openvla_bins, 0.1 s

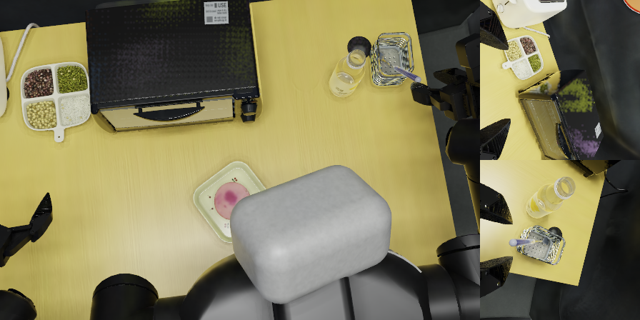R 384 -164 1185, -24 -35 91, 90 -42 8, 45. L -394 43 1054, 22 -68 70, 96 29 -1, 92. Camera 1339, 0 -18 -98

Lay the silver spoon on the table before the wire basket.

130 128 129 127 130 129 124 128 128 128 128 128 128 255
